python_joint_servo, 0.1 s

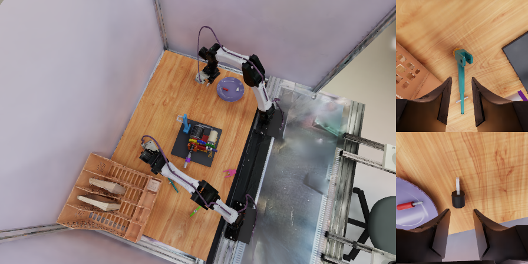R joints -21 124 104 -70 -16 -92, 396 -442 59, 9 25 -96, 95 -32 1, 41. L joints -14 132 117 -54 8 21, 483 170 71, 30 -22 -93, -60 -80 -1, 30. Camera 214 303 1349, 10 -28 -95, -94 -34 0
right.servo_j([-0.359, 2.162, 1.811, -1.215, -0.281, -1.608])
right.gripper.move(0.041)
left.servo_j([-0.252, 2.295, 2.043, -0.951, 0.135, 0.369])
left.gripper.move(0.030)

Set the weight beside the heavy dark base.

right.servo_j([-0.359, 2.160, 1.807, -1.214, -0.282, -1.607])
left.servo_j([-0.249, 2.307, 2.055, -0.983, 0.139, 0.381])
left.gripper.move(0.029)
